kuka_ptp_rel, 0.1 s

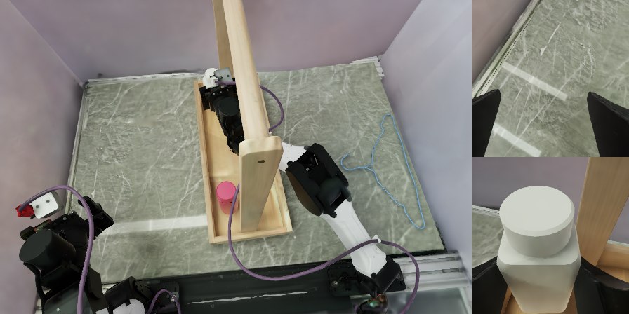R joints 37 148 109 39 22 0, 599 70 134, 97 25 1, 25 -97 0, 59. L joints 28 28 30 -28 0 0, 204 413 183, 79 43 -44, 47 -88 0, 86. Camera 46 33 833, 40 -2 -92, -8 -100 -2

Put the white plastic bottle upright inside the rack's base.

R: PTP_REL {A1 0.06, A2 0.02, A3 0.08, A4 0.09, A5 0.23, A6 0.00}
R: GRIP(18.6)
